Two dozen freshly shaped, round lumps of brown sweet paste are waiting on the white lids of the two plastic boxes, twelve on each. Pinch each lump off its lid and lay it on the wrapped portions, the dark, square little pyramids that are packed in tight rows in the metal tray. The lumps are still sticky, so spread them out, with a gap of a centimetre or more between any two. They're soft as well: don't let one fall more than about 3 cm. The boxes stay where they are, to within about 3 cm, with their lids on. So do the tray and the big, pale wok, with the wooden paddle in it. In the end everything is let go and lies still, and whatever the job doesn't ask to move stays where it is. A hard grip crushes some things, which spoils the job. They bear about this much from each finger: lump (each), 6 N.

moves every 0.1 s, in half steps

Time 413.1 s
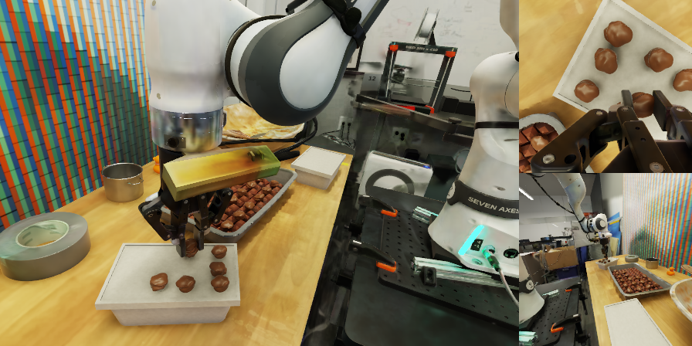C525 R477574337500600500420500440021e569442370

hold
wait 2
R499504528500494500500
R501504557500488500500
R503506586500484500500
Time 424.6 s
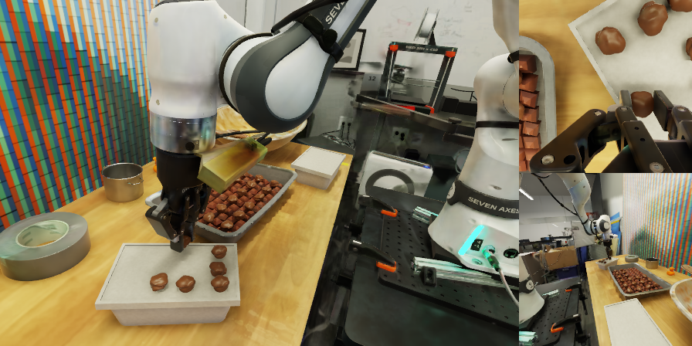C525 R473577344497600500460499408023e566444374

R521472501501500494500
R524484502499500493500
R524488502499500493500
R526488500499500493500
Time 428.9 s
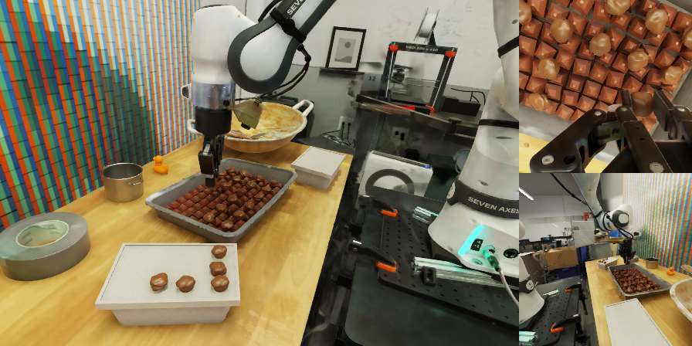C525 R478576398501600499491499400023e572441392

R511518573501484502500
R509526579501484502500
R506528564501488502500
R497544545501492504500
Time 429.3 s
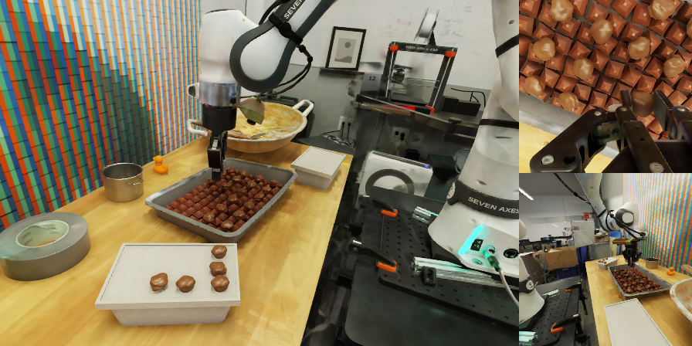C525 R480578408501600499497499400023e573442395

R491554527501494504500
R485560517501496504500
R487558515
R487544515
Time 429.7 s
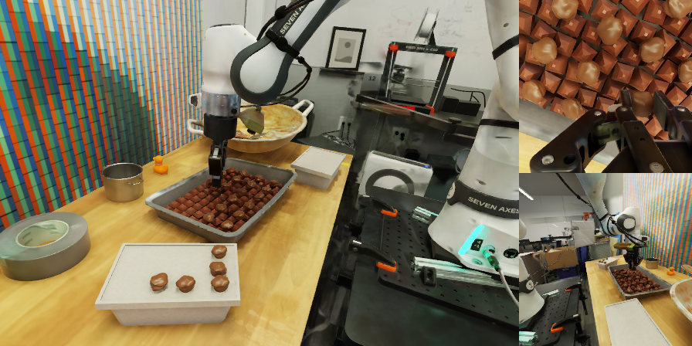C525 R479584410499600498497498400023e570444397

R487538515504496502500
R488532514507496502500
R490532513507496502500
R491532512506496501500
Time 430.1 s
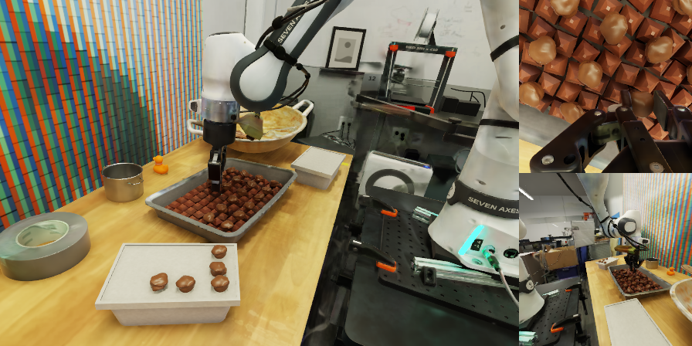C525 R479587410499600498498498400023e568446399

R498526507
R502522503505498496500
R502516503505498496500
R501512504506498498500
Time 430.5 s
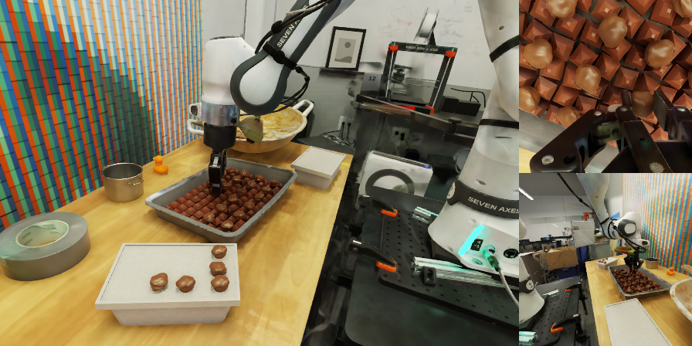C525 R479589410499600497498497400023e568447399

R501512507506498498500
R501512507506498498500
R502512509506498498500
R502512509506498498500
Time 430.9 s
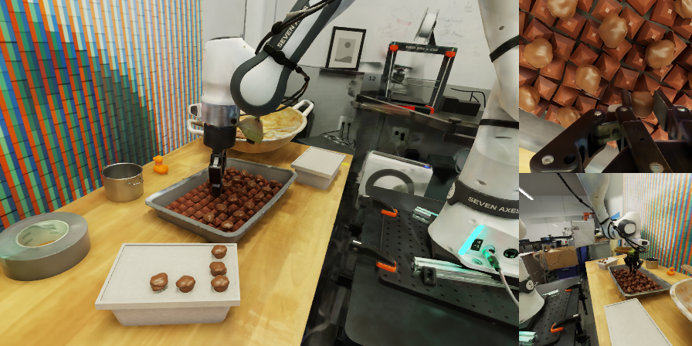C525 R479589410500600498499498400023e567447399

R501510507
R498508504
R496504501
R494502502
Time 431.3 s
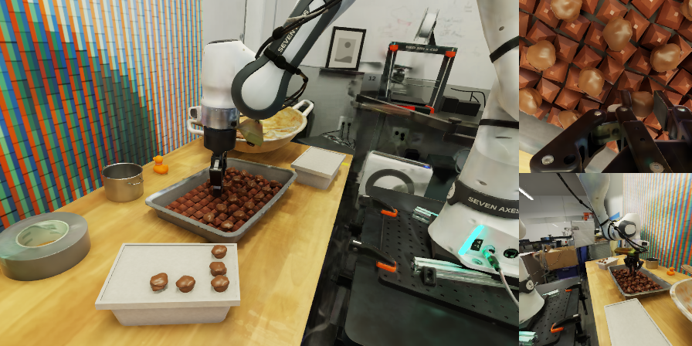C525 R480591411500600500500500400023e567448398

R496500501
hold
hold
hold
hold
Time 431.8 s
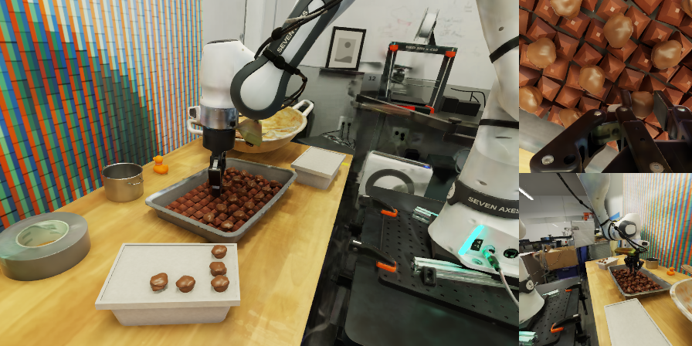C525 R479591411500600500499500400023e566448399

R502498499500500500513
R502500499500500500513
R502500499500500500511
hold
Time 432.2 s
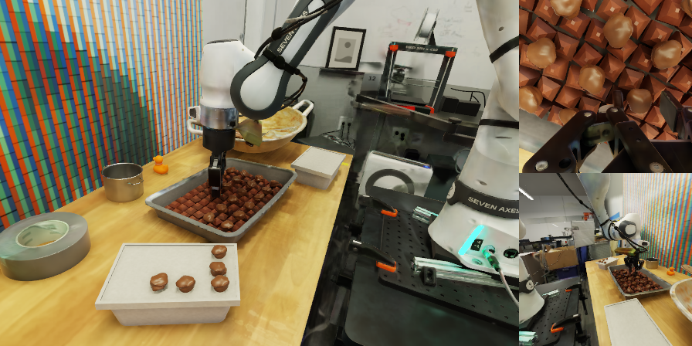C525 R479591411500600500499500400037e567448398

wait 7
R502468499500496500500
R502436499500490500500
R501406472500486500500
R505384445499482498500
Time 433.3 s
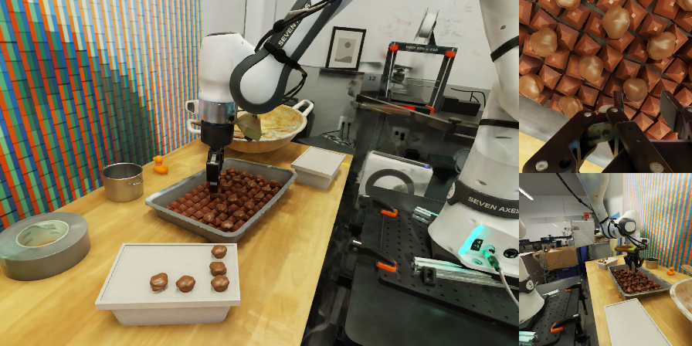C525 R477585409499600501502501400037e568446397

R511402420498480497505
R519428404496482495505
R526458399496484495500
R529478397496486495500
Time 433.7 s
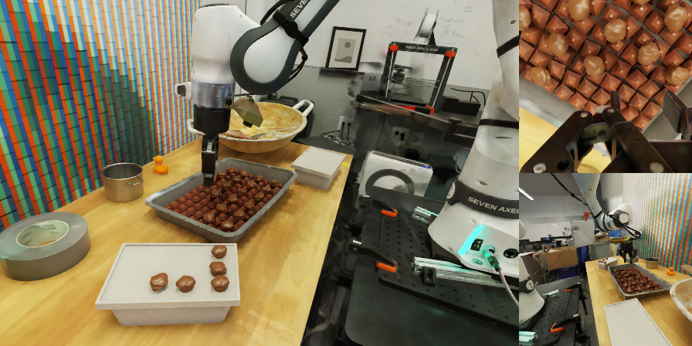C525 R476576396498600501511502401042e572441392

R526486396496488495500
R523484399496490495500
R520482401498490497500
R516478404498490497500
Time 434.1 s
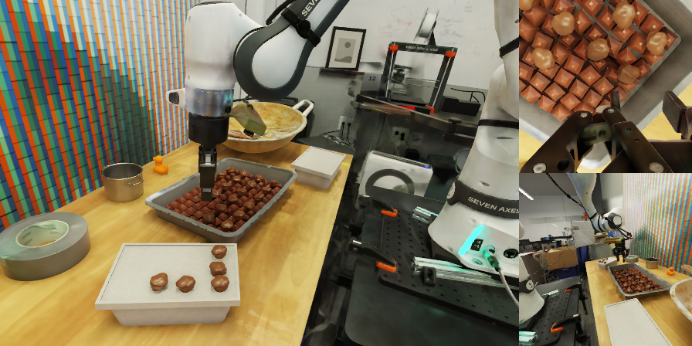C525 R477576383499600500517500401042e572440388

R518478405499490496500
R518478405500490497500
R518478405500490497500
R516478409502490496500
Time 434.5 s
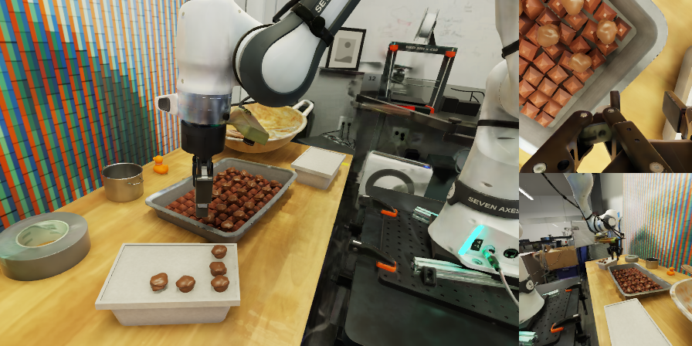C525 R477575365499600499523499403042e571440384

R514478411502490496500
R513478412502490496500
R509476414503490498500
R505480412503490498500
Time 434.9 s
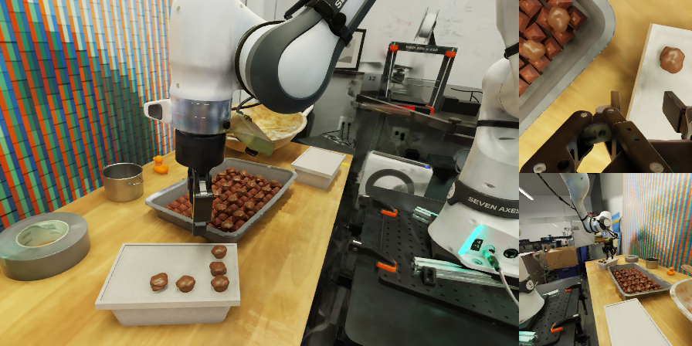C525 R478574350498600499528499404042e571440379

R504484414505490496500
R502488418504490495500
R501492439502492496500
R496500450501494494500
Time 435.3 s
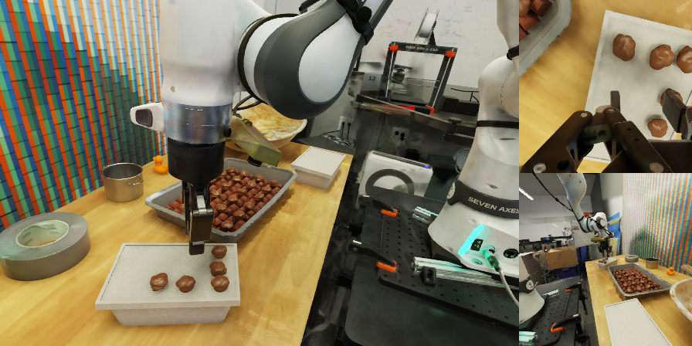C525 R479573338498600500533500406042e570441375

R495506458501494494500
R495510464501496494500
R495510464501496494500
R495508468
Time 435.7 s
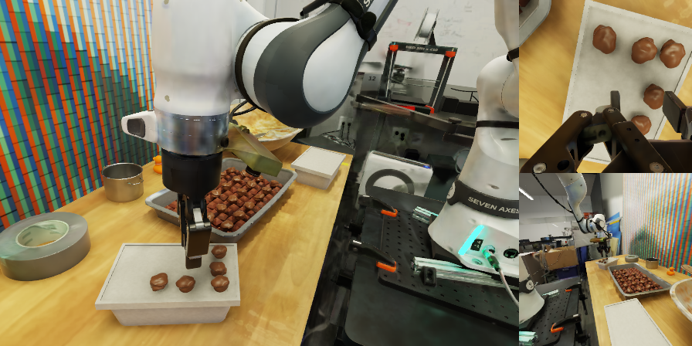C525 R478574333499600499535500406042e568442374

R496506472502496496500
R497502477
R497502480
R498502481
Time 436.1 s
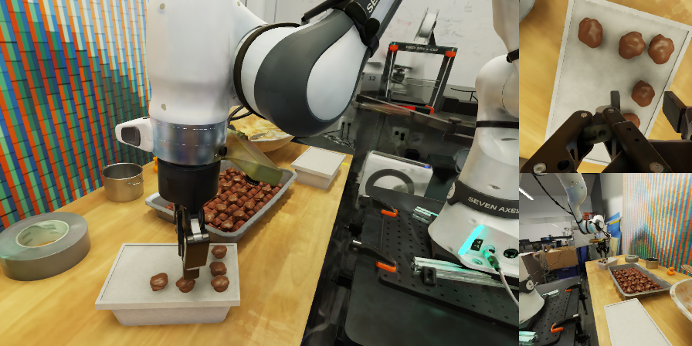C525 R478575329498600500536500407042e567443373

R497502482501498494500
R499500488
R498498494
R498498497
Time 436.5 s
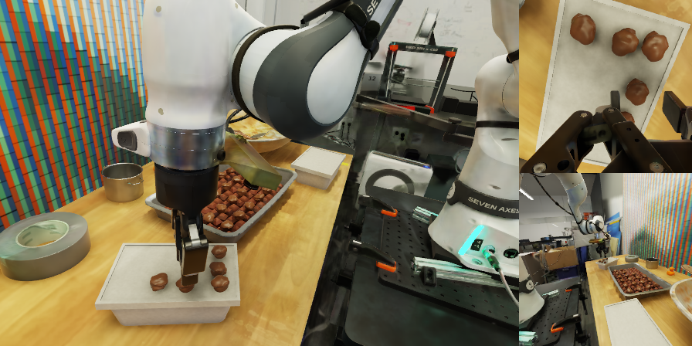C525 R478576327499600499537500407042e566444372

R499496498
R499496498
R499496498
hold
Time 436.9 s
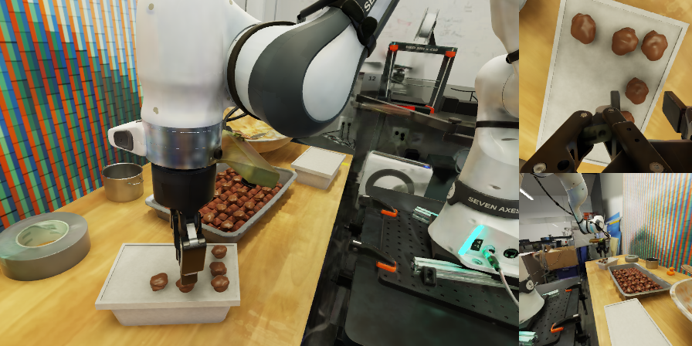C525 R478576327500600500537500407042e566444372

hold
hold
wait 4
R493514501498498504500
R484530499
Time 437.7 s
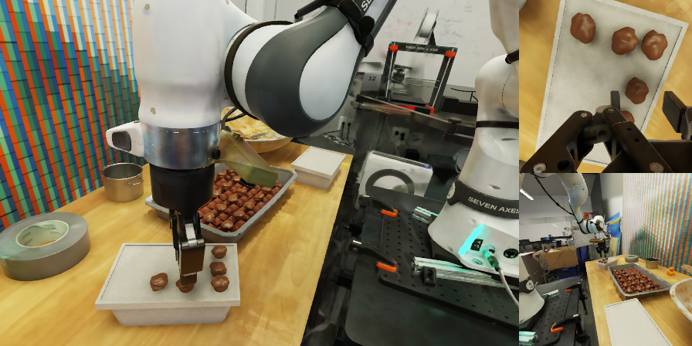C525 R478576327501600500537500407042e565445373

R484542499
R483550498498498507500
R490540500498500504500
R499528498
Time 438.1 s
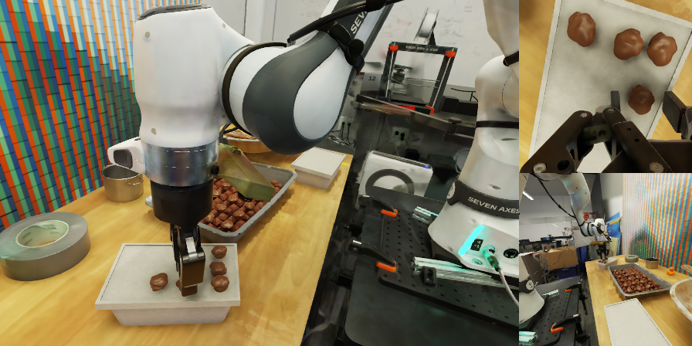C525 R478582327502600500538499407042e562447373

R499512498500502503479
R495504496501500504479
R493500498501500507481
R493500498501500507490
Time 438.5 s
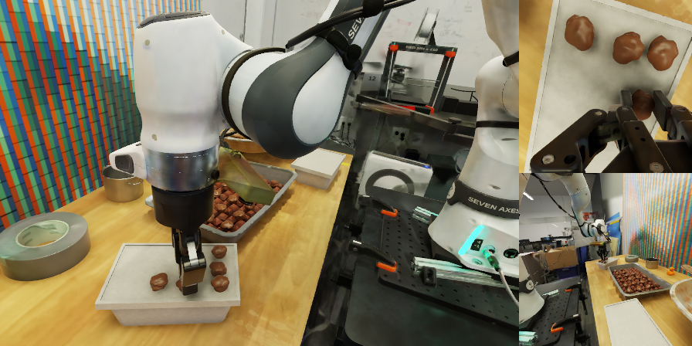C525 R479583327503600500538499407021e562448373

R493500498501500507500
R493500498
R494500499
hold
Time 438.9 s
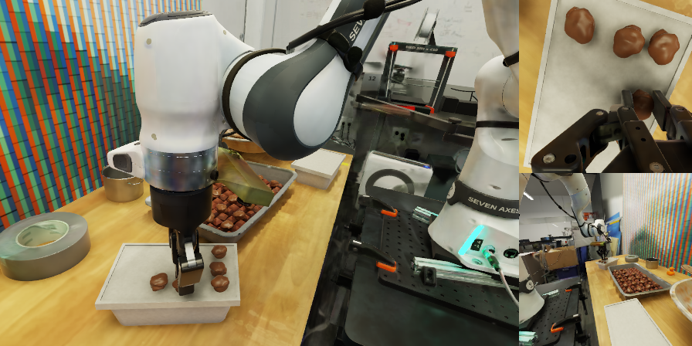C525 R477583327501600499538499408021e562448373

hold
R505500504
R505500504
R505498504
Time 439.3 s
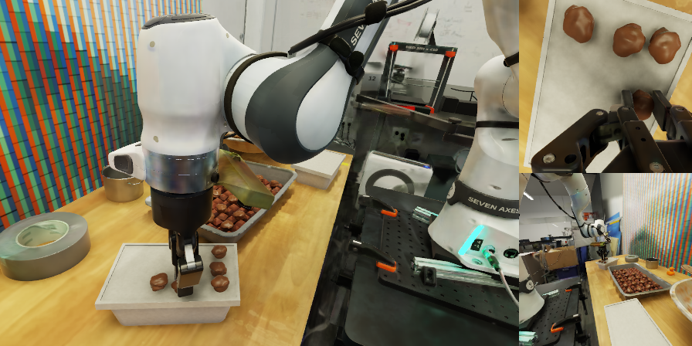C525 R477583327500600499538500407021e562448372

R505484504
R505470504
R505452504
R505436504
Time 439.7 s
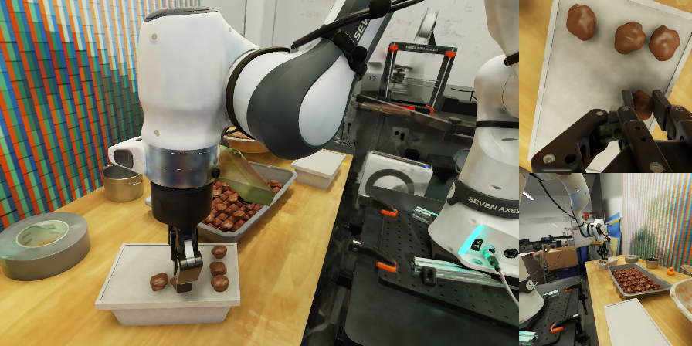C525 R477582327498600500538500407021e562447372

R508444501
R516460501499502493500
R517476499498502491500
R517488499498502491500
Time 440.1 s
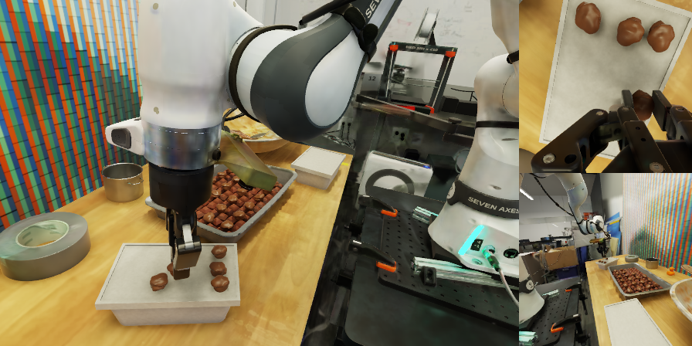C525 R476576327496600501538502407021e566444372

R516492498498500491500
R516492498498500491500
R510492497497500492500
R504492499
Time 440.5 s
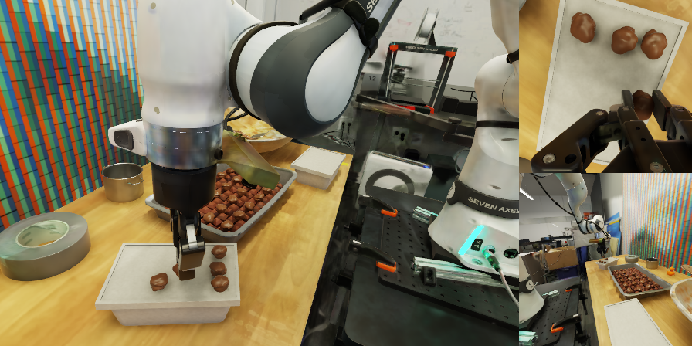C525 R478575327499600501536501407021e566444372

R500494500
R496496501
R496498498
R496500498
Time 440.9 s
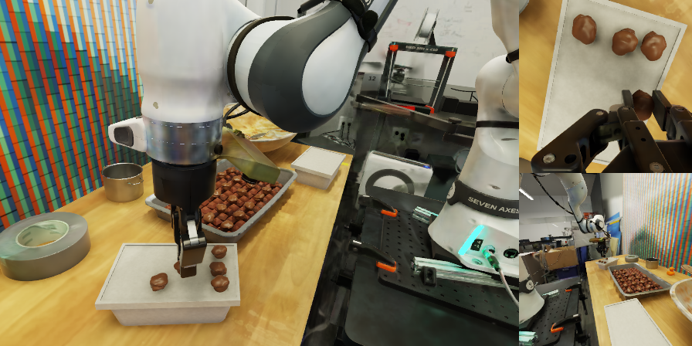C525 R478575327501600500537500407021e566444373

R496500498
hold
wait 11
R498504530500510500500
R497506558500520500500
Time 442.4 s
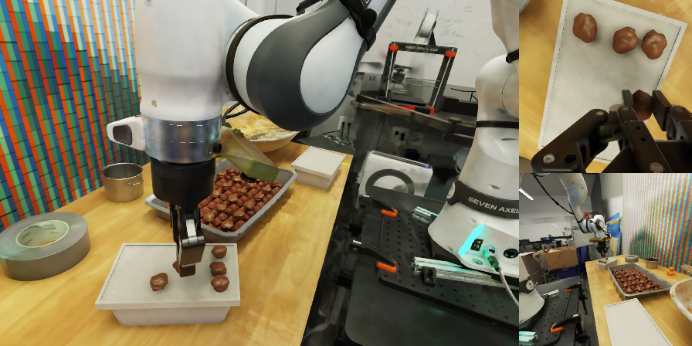C525 R478574328501600499536499407021e566444373

R495504559500520500500
R498504575501524502500
R501502583501526502500
R504502590501528502500
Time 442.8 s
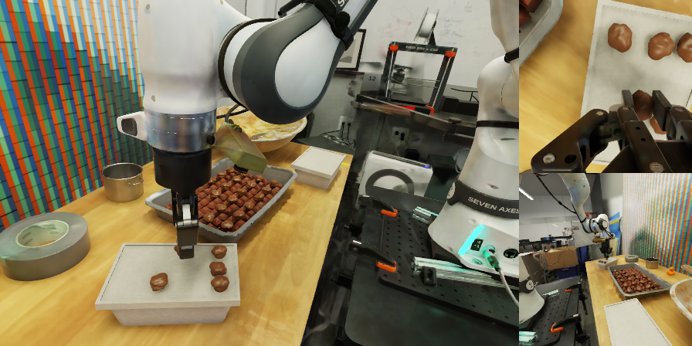C525 R476576339502600499527499404021e566444376

R506498599502528503500
R506496602501528504500
R507492601502528506500
R508492598502530506500
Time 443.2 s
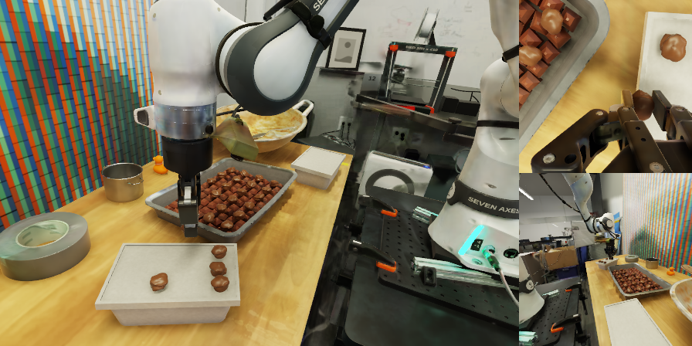C525 R475577354504600499515499401021e567443380

R508492598502530506500
R506492596502530509500
R505492598502530509500
R505492598502530509500
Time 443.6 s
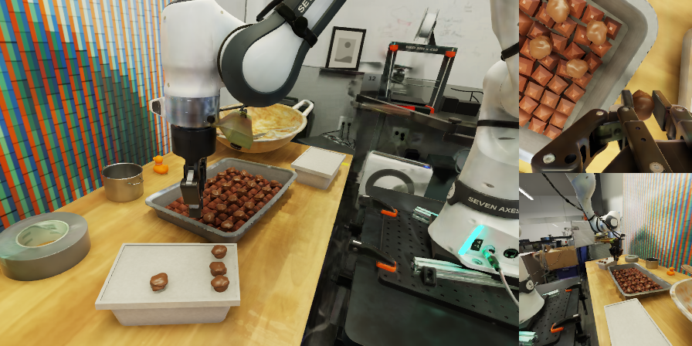C525 R474577369503600499502499400021e568443384

R506492596502528506500
R506494596502528506500
R504494596502530506500
R502494594502530506500
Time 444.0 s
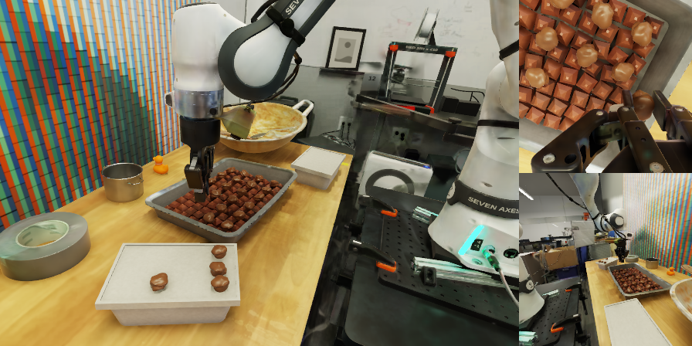C525 R474577381503600499492499400021e569443387

R498504592503530508500
R496514592503530508500
R494522583502528506500
R493522556501522507500
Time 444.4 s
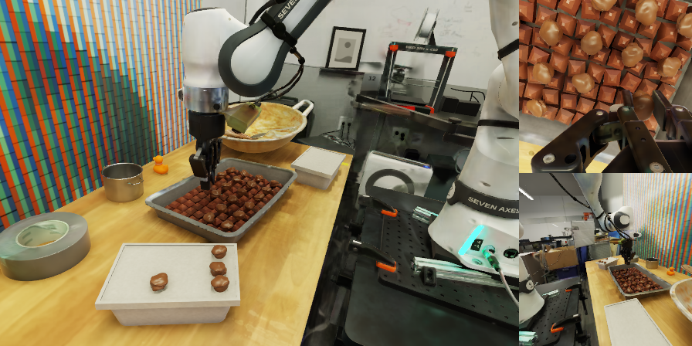C525 R476578397503600500478500402021e569443391

R486536534501514507500
R479546516500510510500
R476552508502508509500
R479550509502506509500
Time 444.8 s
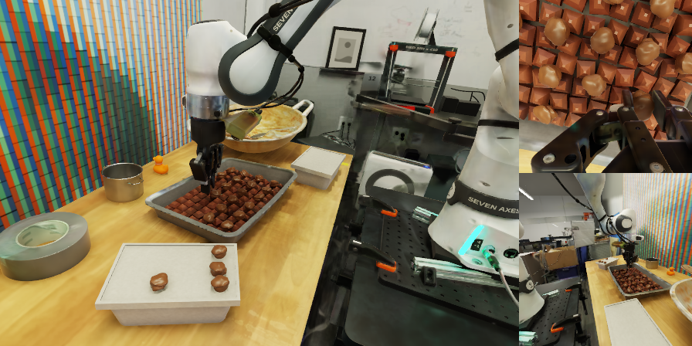C525 R475583400502600499475499403021e567445392

R480538510503504508500
R482532509503504508500
R485526507505504506500
R486524505505502506500
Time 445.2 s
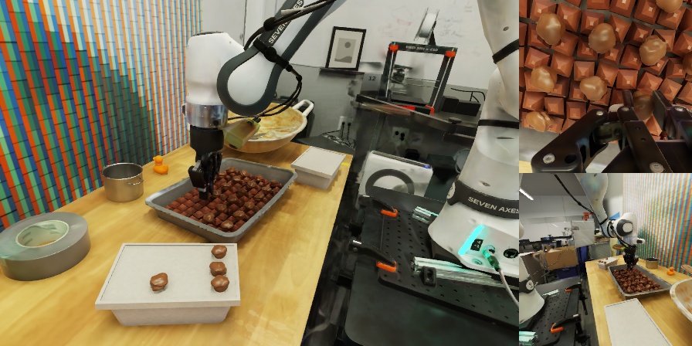C525 R474588400501600498474498403021e565448394

R488524507505502506500
R494518505505502504500
R500514503504502502500
R501510502506502501500
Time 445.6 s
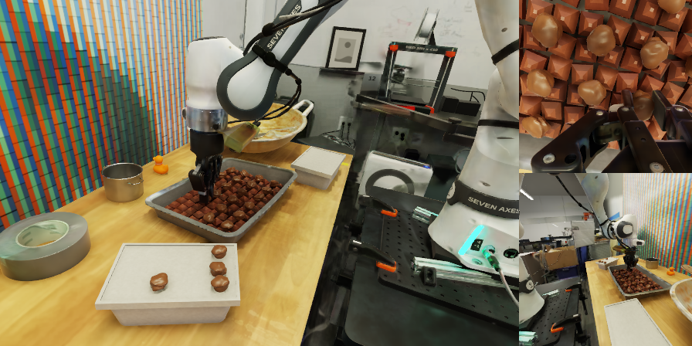C525 R474590400501600497474498403021e564449394

R500506503507502502500
R500506503507502502500
R498504504505502504500
R499504506505502504500
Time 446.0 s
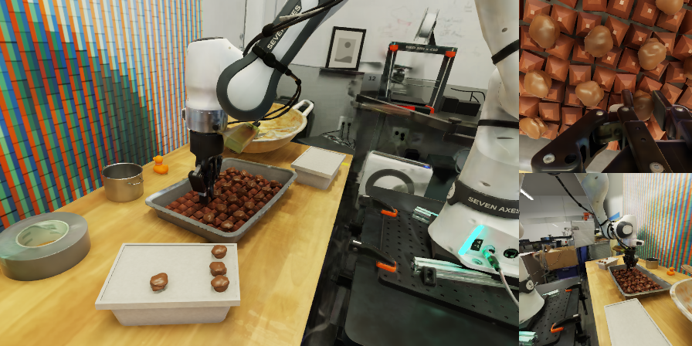C525 R474590399501600497474498403021e563449394

R498504507505502504500
R499504506505502504500
R500504503
R500504500
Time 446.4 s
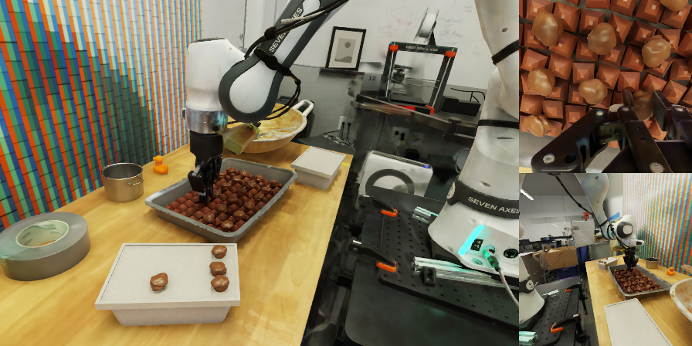C525 R474590400500600500473500404021e563449394

hold
hold
hold
hold
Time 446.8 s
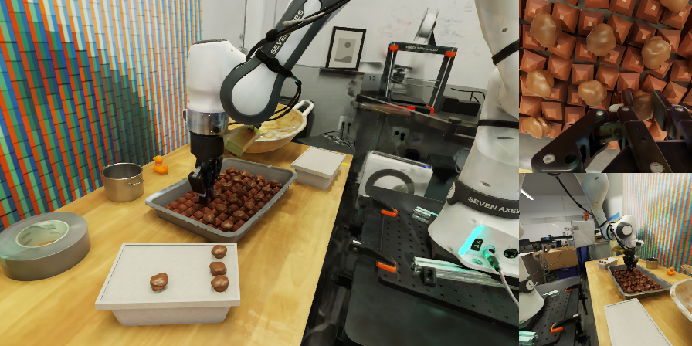C525 R474591400500600500473500404021e563449394

hold
R500498500500500500515
R500498500500500500515
R500498500500500500512
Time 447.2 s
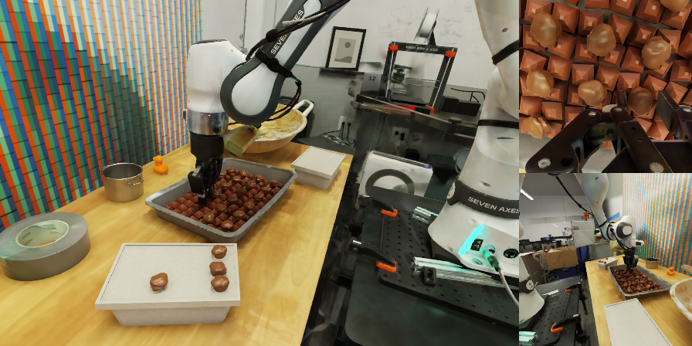C525 R474591400500600500473500404033e563449394

hold
hold
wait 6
R500468500500510500500
R500436500500520500500
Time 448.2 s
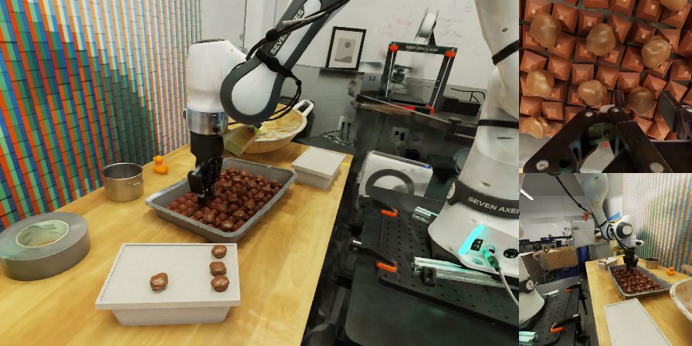C525 R473590400499600500471500404035e564448393

R499408473499526498500
R503388442498530497500
R509410410498530494505
R511438390496528495505
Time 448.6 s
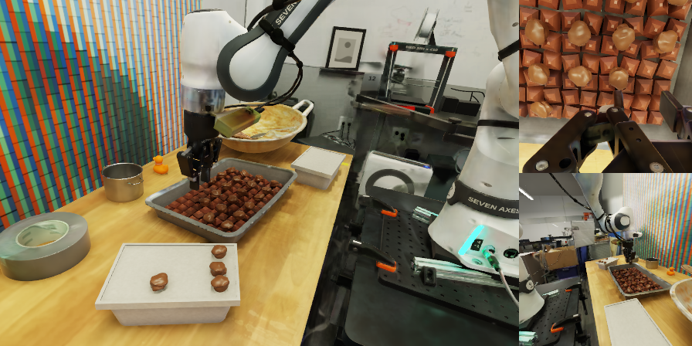C525 R470577395497600502459500409038e568444389

R515468385495526494500
R517488388495524494500
R515494395495524494500
R511494400495524494500
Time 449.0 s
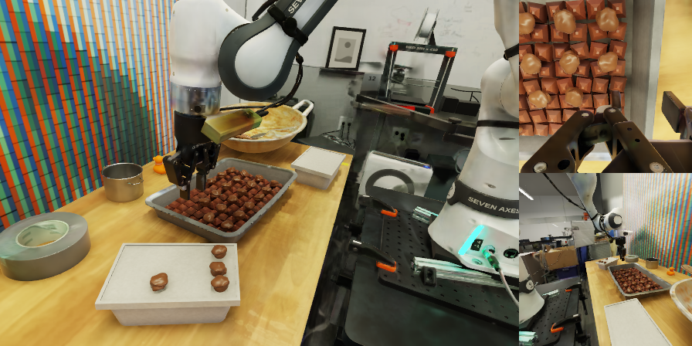C525 R470575378497600501449500414040e569442383

R510492401497524492500
R508490400497524492500
R506488399497524492500
R500488399497524492500
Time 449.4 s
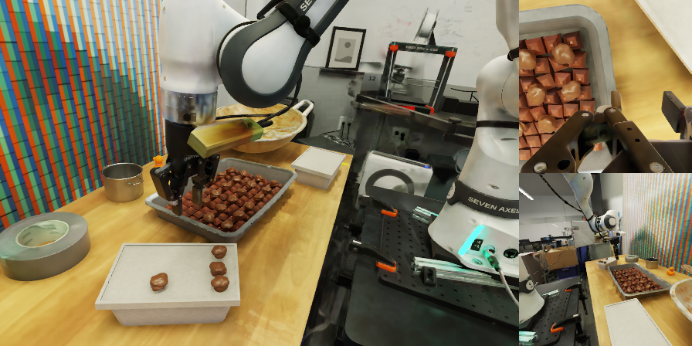C525 R470574363497600501440499420040e569442378

R498488400497524492500
R497490401497524492500
R496496400497524492500
R493502399497524492500
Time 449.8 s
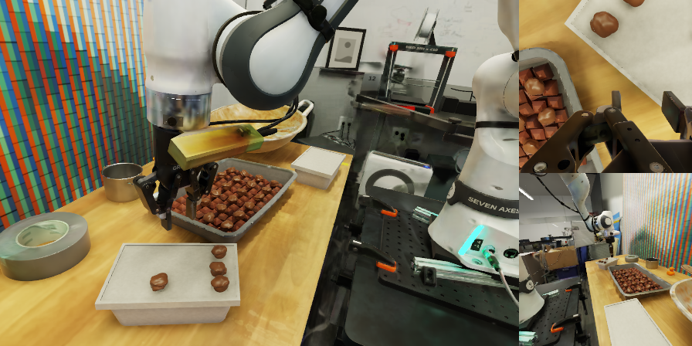C525 R470572349497600501431499427040e568442373

R492508405497522492500
R492510428497516492500
R492516441498514491500
R493520452498514491500
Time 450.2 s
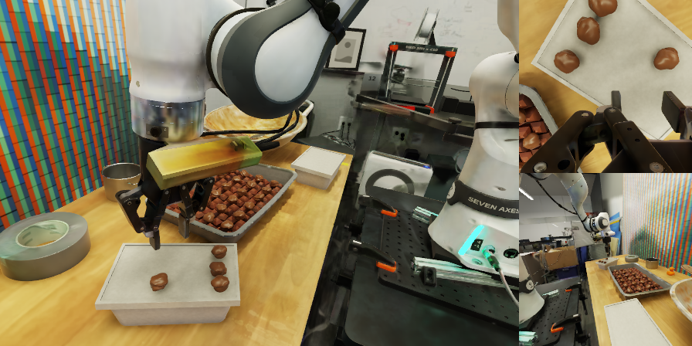C525 R469572338497600500426498433040e567443369

R493522458498512491500
R492522461499510493500
R494520466499510493500
R494516472499508493500
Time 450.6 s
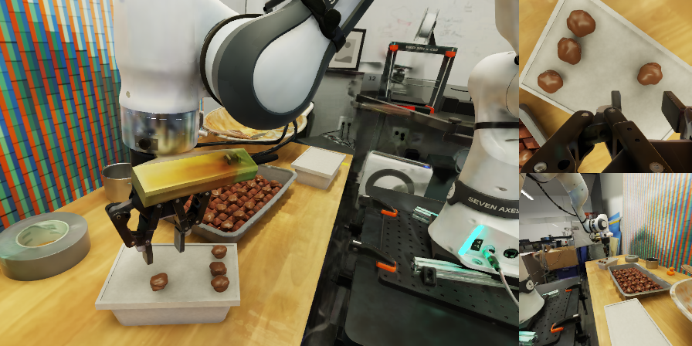C525 R469574332497600500423498436040e565445367

R494514476499506493500
R494514479499506493500
R497514480501506492500
R497514480501506492500
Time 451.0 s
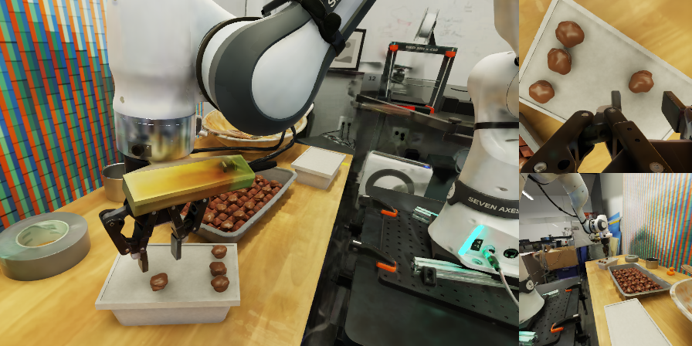C525 R468575329497600499421497438040e564446366

R498512484501504492500
R498510491501504494500
R499510496501502494500
R499508498501502494500
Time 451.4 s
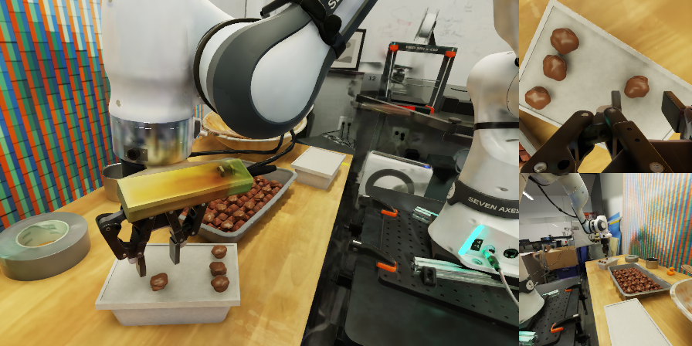C525 R468575328497600500420498440040e563447365

R499508498501502494500
R499508498501502494500
R500508497501500494500
R500506497
R500504497
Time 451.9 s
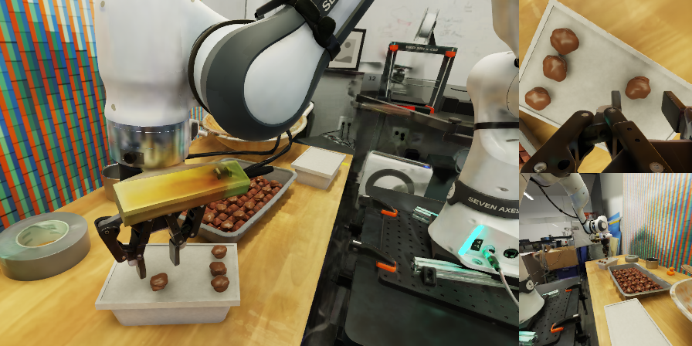C525 R468576328499600500420500440040e562448365

hold
hold
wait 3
R493512498
R485526497497500502500
